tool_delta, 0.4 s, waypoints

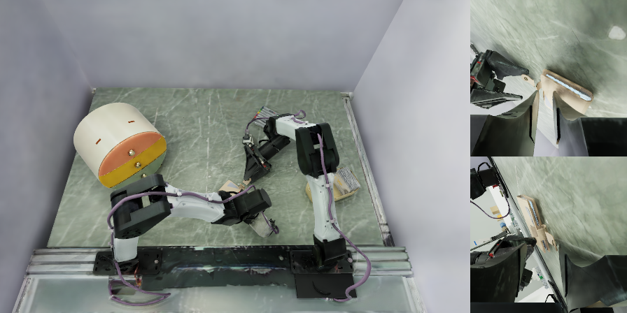R 85 920 472, -74 50 -44, 46 87 20, 45. L 70 914 390, 36 80 48, -53 60 -60, 19. Camera 948, 3 85 52, 100 -4 0

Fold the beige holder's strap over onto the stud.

R498474506484498494501 L504513509497502500501
